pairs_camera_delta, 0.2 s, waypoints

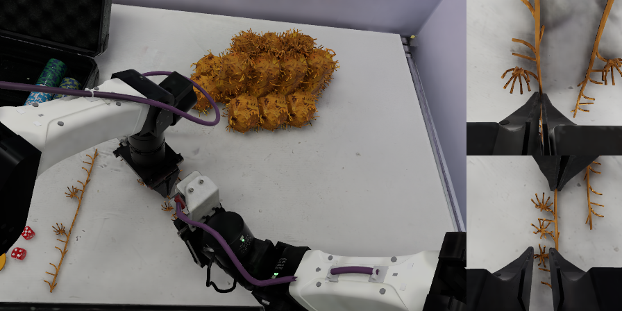R -79 127 700, -64 -31 70, 71 -57 40, 17. L -134 64 747, -14 48 87, 72 -56 42, 3. Camera 717, 13 -47 -87

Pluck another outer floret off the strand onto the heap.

R: position x=+4 y=-3 z=-11 rotation rx=+0.2 ry=-0.3 rz=-0.2 grip=-15 | L: position x=-1 y=+1 z=-1 rotation rx=-0.2 ry=+0.3 rz=-0.1 grip=-3
